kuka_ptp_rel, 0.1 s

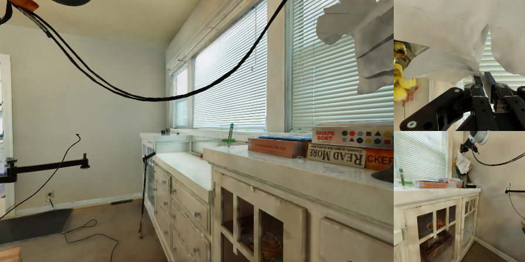R joints -20 24 -7 -67 15 157 -14, 794 -372 433, 85 -32 -41, 35 94 -1, 11. Camera 187 -447 114, 62 78 -3, 78 -62 -1

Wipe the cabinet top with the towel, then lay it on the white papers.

PTP_REL {A1 -0.94, A2 2.31, A3 0.32, A4 3.20, A5 0.09, A6 -0.83, A7 -0.11}
GRIP(0.0)
